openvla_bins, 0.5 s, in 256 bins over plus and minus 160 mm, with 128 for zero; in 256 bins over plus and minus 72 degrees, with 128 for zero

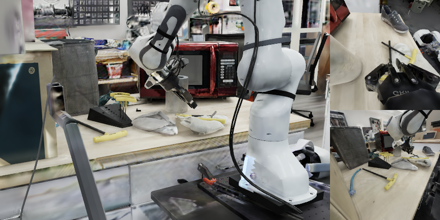R 112 -21 1476, 69 67 28, 27 12 -96, 23. Camera 415, 0 -97 -25

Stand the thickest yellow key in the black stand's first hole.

133 142 132 128 128 126 67
